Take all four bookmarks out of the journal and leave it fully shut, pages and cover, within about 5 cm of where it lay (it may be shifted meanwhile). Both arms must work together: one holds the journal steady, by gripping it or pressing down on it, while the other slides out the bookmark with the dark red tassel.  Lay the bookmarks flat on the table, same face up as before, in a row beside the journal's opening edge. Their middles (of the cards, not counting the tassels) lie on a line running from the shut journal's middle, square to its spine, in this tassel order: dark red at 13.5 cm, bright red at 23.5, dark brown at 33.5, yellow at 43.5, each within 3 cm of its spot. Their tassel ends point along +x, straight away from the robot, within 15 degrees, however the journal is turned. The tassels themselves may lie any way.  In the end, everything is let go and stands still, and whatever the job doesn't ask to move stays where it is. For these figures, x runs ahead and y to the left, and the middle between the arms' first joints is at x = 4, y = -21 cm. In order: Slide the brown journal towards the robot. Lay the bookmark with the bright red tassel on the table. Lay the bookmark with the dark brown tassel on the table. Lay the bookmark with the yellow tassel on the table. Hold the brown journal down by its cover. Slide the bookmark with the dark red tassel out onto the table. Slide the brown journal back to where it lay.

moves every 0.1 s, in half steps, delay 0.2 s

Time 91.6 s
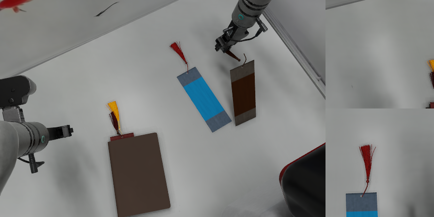C574 R544672344492600499586507550006e599589327 L440661282494597524597500523020e448595213

hold
hold
hold
R489502514499496502495
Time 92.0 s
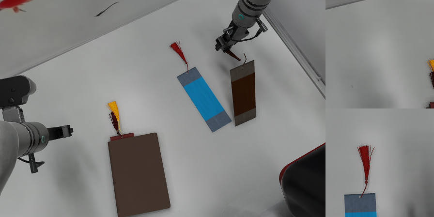C574 R544672345493600500587507549006e598589326 L440661282494597524597500523020e448595213

R479504527497492505495
R471514539502496508495
R470526545507502507495
R471538548512502507495
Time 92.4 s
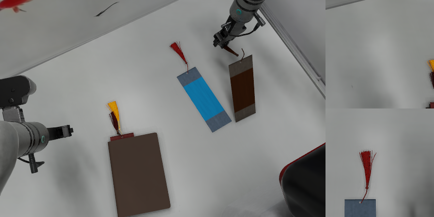C574 R541673350490599500585509552006e596590326 L440661282494597524597500523020e448595213

R472544546515500509495
R484534530512500507495
R489542529513502506495
R483554534516502508495
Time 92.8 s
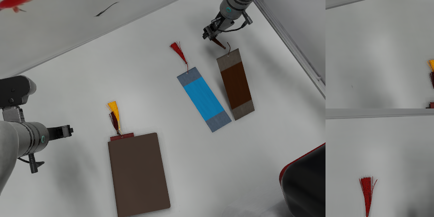C574 R536681360484598509585509552006e593594324 L440661282494597524597500523020e448595213

R489546521510502506495
R493548519512504507495
R491560525517506510495
R497552512512502507495
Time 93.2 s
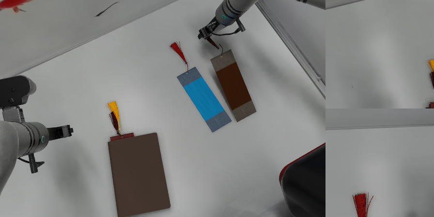C574 R533689366479596520586508551006e595600323 L440661282494597524597500523020e448595213

R499544509515502507495
R496548514520506510495
R502536504511502505495
R502514497
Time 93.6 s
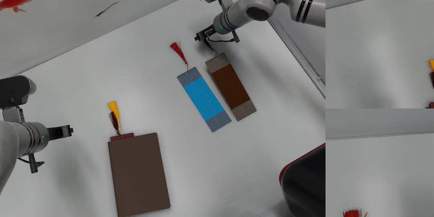C574 R532699370474591533587507549006e598606322 L440661282494597524597500523020e448595213

R498500499502500501517
R500500500500500500517
R503502499500500500514
hold
